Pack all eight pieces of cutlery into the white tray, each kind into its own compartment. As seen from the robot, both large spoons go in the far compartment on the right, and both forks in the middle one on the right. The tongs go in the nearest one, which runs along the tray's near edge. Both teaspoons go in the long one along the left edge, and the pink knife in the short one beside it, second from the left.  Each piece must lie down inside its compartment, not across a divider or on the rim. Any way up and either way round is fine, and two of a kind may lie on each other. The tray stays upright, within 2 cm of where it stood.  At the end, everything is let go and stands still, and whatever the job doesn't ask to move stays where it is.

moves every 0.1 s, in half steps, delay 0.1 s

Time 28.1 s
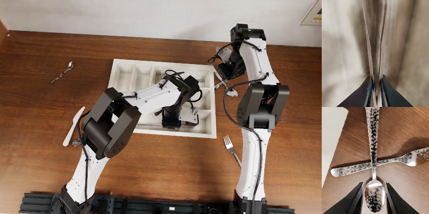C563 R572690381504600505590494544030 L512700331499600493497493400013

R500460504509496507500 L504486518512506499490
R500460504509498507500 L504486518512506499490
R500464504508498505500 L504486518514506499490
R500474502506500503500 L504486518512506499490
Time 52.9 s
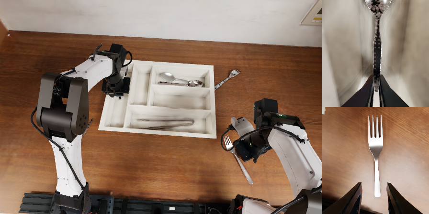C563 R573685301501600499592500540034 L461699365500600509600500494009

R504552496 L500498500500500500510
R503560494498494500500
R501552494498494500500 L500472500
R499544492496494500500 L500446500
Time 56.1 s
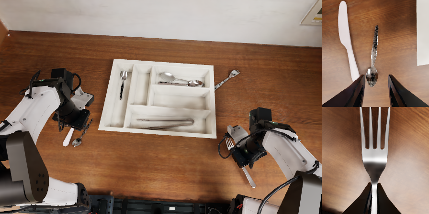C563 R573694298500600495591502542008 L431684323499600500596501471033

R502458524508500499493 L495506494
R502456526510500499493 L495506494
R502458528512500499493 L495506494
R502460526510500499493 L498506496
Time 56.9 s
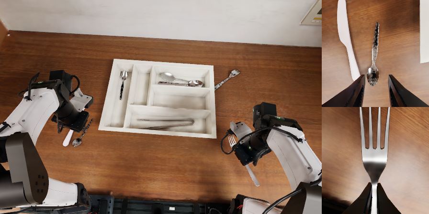C563 R573688298500600495591503542008 L430685322499600500595501470033

R502474524510500499493 L498504498
R502476522510500499493 L500504498
R502478522508500499493 L500504498
R502478522508500499493 L500504498
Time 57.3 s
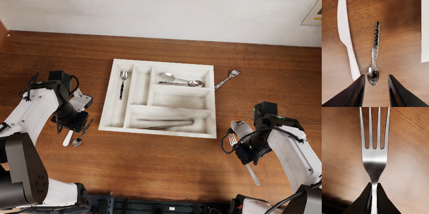C563 R573687299500600496591502542008 L430685322500600500595500470033

R502478522508500499493
R501484516508500499493
R499490508
R498494504
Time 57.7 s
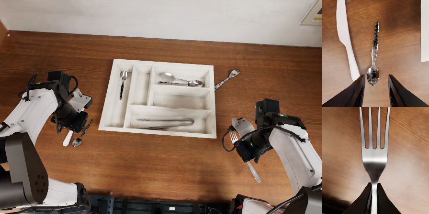C563 R574685301501600498591500542008 L430685322501600500595499469033

R498498502
hold
hold
R491484511500516500493 L496520502498504502500
R482470522500530500493 L492538505498506502500
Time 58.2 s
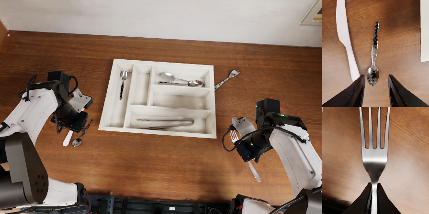C563 R574684301501600499591500542008 L430685322501600501595500469033

R473464538502544500493 L492560501496510500500
R468468543500554500493 L492572495492510501500
R464480543496558500493 L495564492492510501500
R462488544496560500493 L497552492492508501500
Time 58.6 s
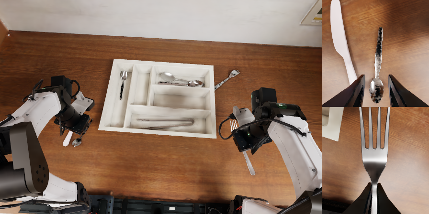C563 R569677308501600501597499526008 L429694324501600502594500466033

R460496546496562500493 L497538492494506501500
R460500546494564503493 L497532494
R458504546494564501493 L497524494
R458506546494564501493 L497520494
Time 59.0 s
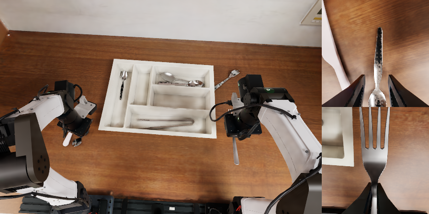C563 R563674316501600501600499499008 L429700323501600501593500463033

R456510546496562500493 L497514494
R458510548496564500493 L499512494
R458512546494562501493 L497512494
R458512546494562501493 L497512494
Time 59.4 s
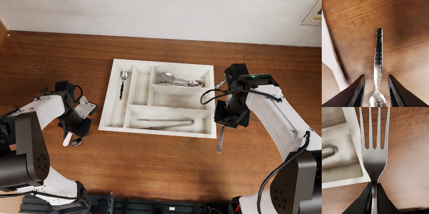C563 R556674325500600501596500471008 L429701323501600500593499463033

R458514546494562501493 L499512494
R456514546496562500493 L497512494
R456514546496562500493 L497512494
R456516546494560501493 L499512494
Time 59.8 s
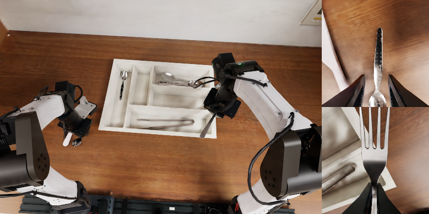C563 R549673333500600501584501445008 L429701323501600500593499463033

R456516546494560501493 L499512494
R456518546494560499493 L497512494
R456518544494560499493 L497512494496500502468
R456518546496560498493 L497512494496500502468
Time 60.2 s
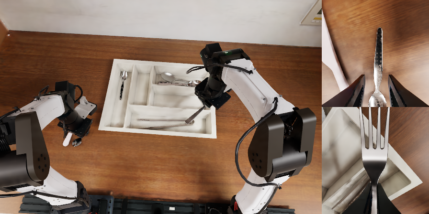C563 R542673342500600501566501425008 L428701324500600501593500463022

R456520546496560498493 L503512490494500501489
R456522546496560498493 L503512490494500499491
R458528546494560499493 L503512490494500499491
R458532546494560499493 L503512490494500499491
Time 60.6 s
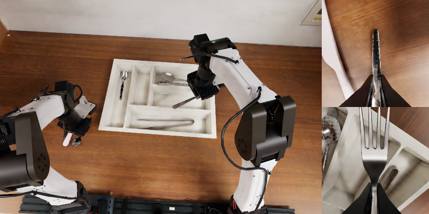C563 R535673351499600501542501409008 L428701324500600502593501463011

R460540544494560499493 L503512490
R457546542494560499493 L503512490
R463556533494556499493 L503500490
R468564529494552499493 L503488490
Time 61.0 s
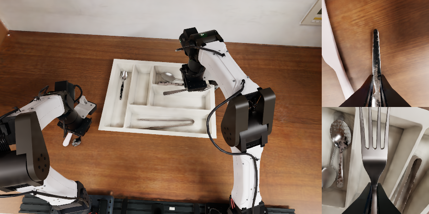C563 R529676359499600501516501401008 L428701324500600502593501463011

R477568516494540499493 L501460494
R485570507494530499493 L502434500
R488556503494518499493 L498436518508500503490
R493560491492510497493 L493426539518500504490
